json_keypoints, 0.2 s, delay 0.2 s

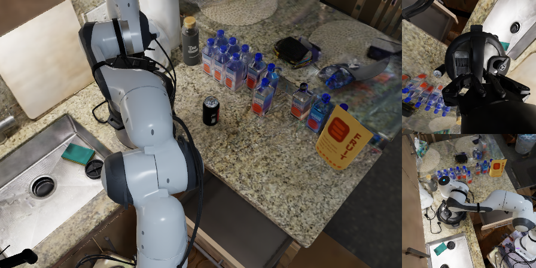R 602 325 457, -1 -2 -100, -14 99 -2, 30. Camera -153 -152 1422, 53 18 -83, 31 -95 -1
{"arm": {"points": [602.6, 327.8, 577.4, 605.2, 300.3, 457.9, 598.3, 350.2, 457.0]}}

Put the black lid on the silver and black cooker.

{"arm": {"points": [617.5, 340.1, 560.8, 618.9, 330.3, 440.8, 616.3, 350.1, 440.8]}}
